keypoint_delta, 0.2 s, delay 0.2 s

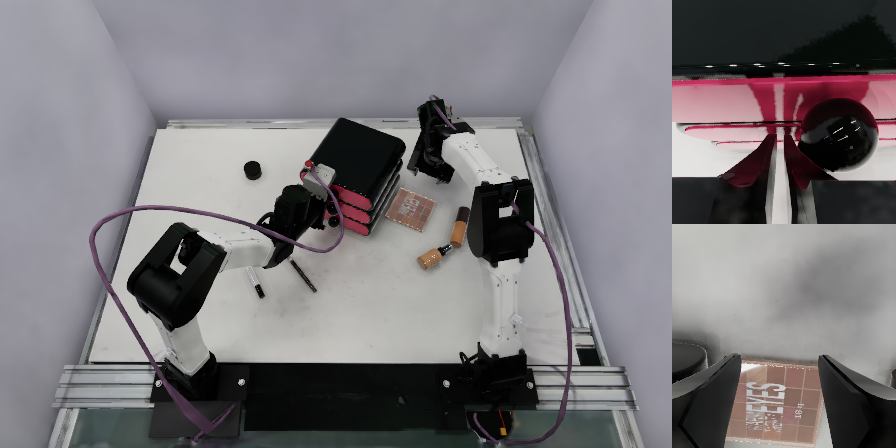R 231 891 684, 15 87 46, 91 5 -40, 56. L -43 858 573, 43 38 82, 88 2 -47, 8. Camera 959, -1 86 51, 100 2 0

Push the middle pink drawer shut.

R500500500505500498496500502 L500496503497496503505496498
